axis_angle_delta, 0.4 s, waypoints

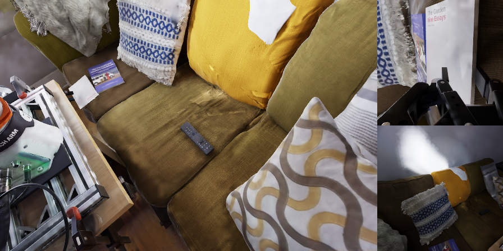R 76 486 168, 90 -17 -40, -39 7 -92, 39. Camera 253 -470 893, 21 44 -87, 77 -63 -13

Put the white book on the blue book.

position: 1.2 -0.3 -0.8; rotation: 0.00 0.99 -0.12 2.3; gripper: 4.0
